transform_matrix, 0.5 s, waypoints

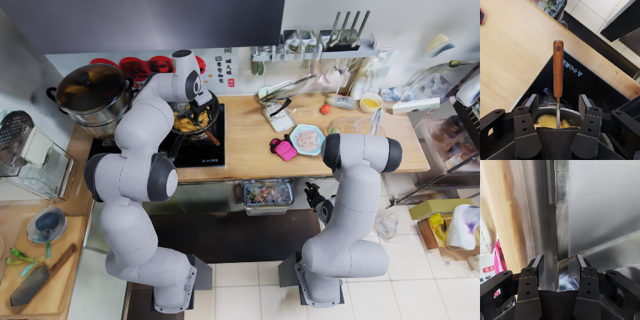R 387 -343 292, 85 23 -48, -50 2 -87, 39. L 602 162 624, -13 -9 -99, -59 81 0, 51. Camera -85 6 1531, 47 0 -88, -3 -100 -2
right matrix: 0.186 -0.497 0.847 0.387 -0.974 0.022 0.227 -0.343 -0.132 -0.867 -0.480 0.292; gripper: 0.039
left matrix: -0.797 -0.590 -0.130 0.602 -0.583 0.807 -0.092 0.162 0.159 0.003 -0.987 0.624; gripper: 0.051

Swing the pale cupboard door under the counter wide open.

right matrix: 0.179 -0.469 0.865 0.388 -0.979 0.000 0.203 -0.343 -0.095 -0.883 -0.460 0.280
left matrix: -0.795 -0.592 -0.129 0.602 -0.586 0.806 -0.090 0.163 0.158 0.004 -0.987 0.624
